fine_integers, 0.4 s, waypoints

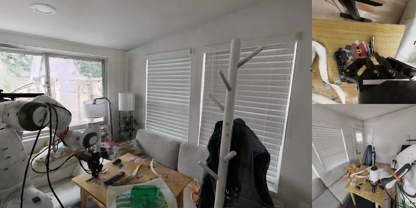R 380 237 13, 0 0 -100, -21 98 0, 30. Camera -48 -728 622, 70 70 -13, 71 -71 3
37969,23702,1302,-3324,31237,-58,2953

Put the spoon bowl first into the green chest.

37985,23676,1302,-3327,31231,-66,0
